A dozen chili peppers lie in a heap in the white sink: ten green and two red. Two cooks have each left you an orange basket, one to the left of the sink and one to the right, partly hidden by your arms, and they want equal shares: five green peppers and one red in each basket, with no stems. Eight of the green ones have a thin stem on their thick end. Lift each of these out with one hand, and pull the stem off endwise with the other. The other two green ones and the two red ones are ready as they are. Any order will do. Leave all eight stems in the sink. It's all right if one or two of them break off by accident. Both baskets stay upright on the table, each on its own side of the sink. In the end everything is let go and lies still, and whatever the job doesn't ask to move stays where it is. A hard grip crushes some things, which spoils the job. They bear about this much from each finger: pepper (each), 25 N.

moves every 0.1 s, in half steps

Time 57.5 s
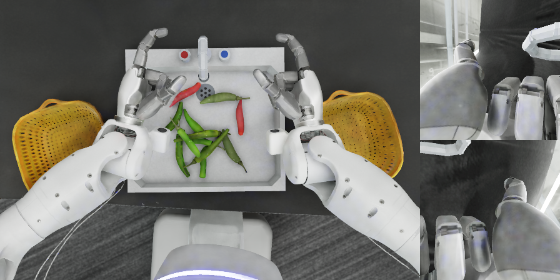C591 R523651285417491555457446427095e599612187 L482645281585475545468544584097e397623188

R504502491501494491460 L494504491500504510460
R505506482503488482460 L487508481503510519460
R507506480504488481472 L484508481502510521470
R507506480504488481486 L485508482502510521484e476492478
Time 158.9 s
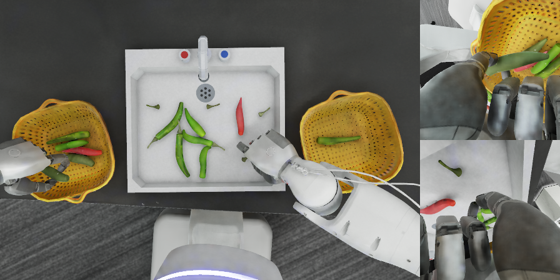C591 R522695236487599495547501412002e601599188 L406685223511592464536530588017e374595156

R500508500 L500516500
R499510502 L500516500
R499514502 L500524500
R498510499 L500516500
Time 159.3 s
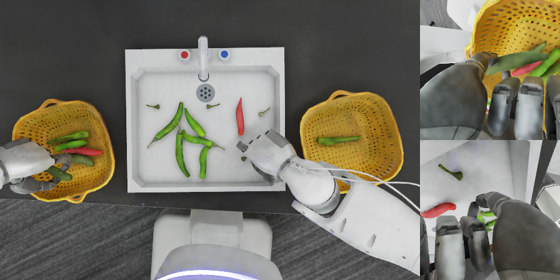C591 R522697237487599495547501412002e600600189 L406689223511592464536530588017e374595159

R498510499 L500516500
R500514500 L500524500
R500516500 L500528500
R500516500 L502526501
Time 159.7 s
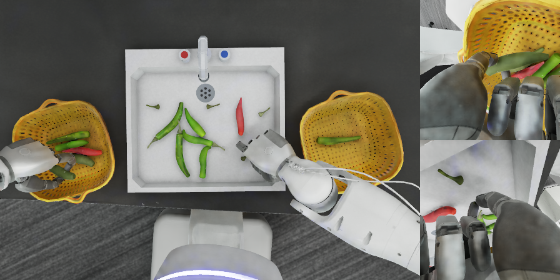C591 R522700237487599495547501412002e599602190 L406694223511592464536530588017e376595162

R498516499 L500526500
R498516499 L500528500
R500510500500500500537 L502516501500502500521e507496517
R500502500500500500537 L502504501500502500521
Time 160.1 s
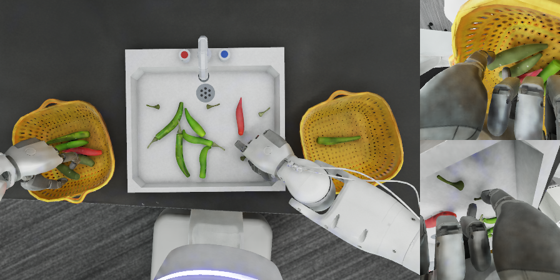C591 R522703237487599495547501412027e598603190 L406699223511592463536531588030e377595166

R498500499500500500518 L500498500502500501511
hold
hold
hold
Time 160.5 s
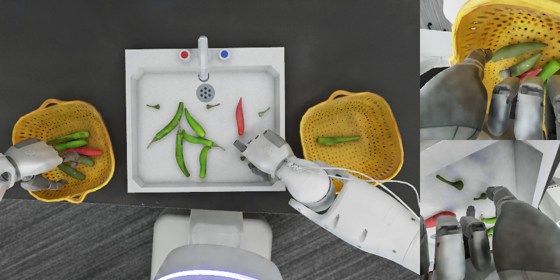C591 R521703236487599495547501412036e599603190 L406698223511593464536530588035e376595165

hold
R507472505500504503500 L511472505502498497500
R511444508498510506500 L519444511506494495500
R524438522498520510500 L540440523513486492500
R534442528495526514500 L559444534516480487500
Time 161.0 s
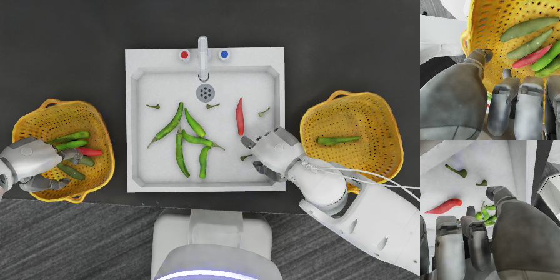C591 R525692239481598495537502407036e604599185 L413688226518594471531522592035e374595158

R540446530495526514500 L567446537518480485500
R538448529495524514500 L567448537518480488500
R537448531494524515500 L569448538518480488500
R537450531495524514500 L567450537518480485500
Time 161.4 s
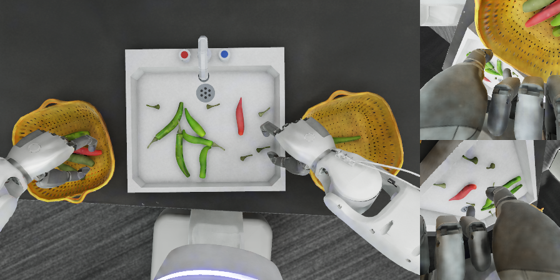C591 R533681246469595495519501402036e609596178 L428677234531594487518507598035e373596154

R535456527496522512500 L560456532516482487500
R530460523496520512500 L553462529514484490500
R517478514498512506500 L529478515506492495500
R505494503 L506496502
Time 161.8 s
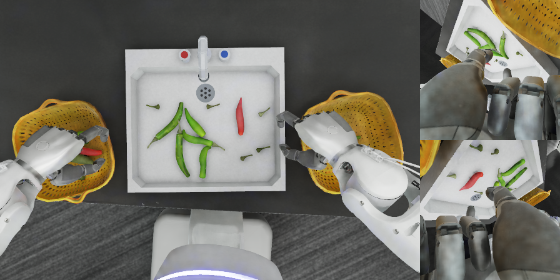C591 R538675249463593498508500400036e612594174 L436671239537593497510499600035e373596155

hold
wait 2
R495504504503496500500e494500508
R481514516511482495500e483502527
R463526528520464492500e466506552
